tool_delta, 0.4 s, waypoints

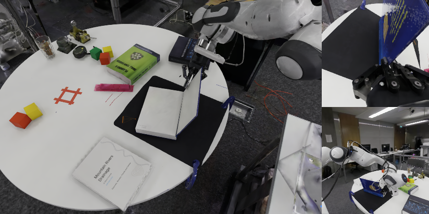R 129 681 629, -38 68 -63, -92 -35 18, 13. Camera 765, 0 80 60, 100 0 0

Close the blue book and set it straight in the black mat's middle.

R509496499499500501499
